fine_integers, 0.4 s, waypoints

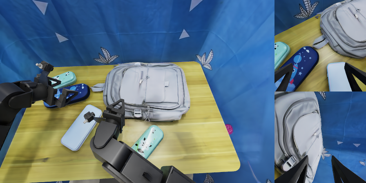R 413 91 143, 92 -25 -30, 29 -8 95, 43. L 477 317 170, 60 -38 -71, -52 -85 1, 99. Base. Camera 217 24 592, 50 1 -87, 1 -100 -1
41331,9091,14297,15732,12027,8818,4329,47692,31731,17027,26177,-7297,10738,9913,0,0,0

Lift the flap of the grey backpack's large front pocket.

41322,9099,13004,15723,12042,8801,4354,47692,31731,15805,26176,-7303,10726,9998,0,0,0
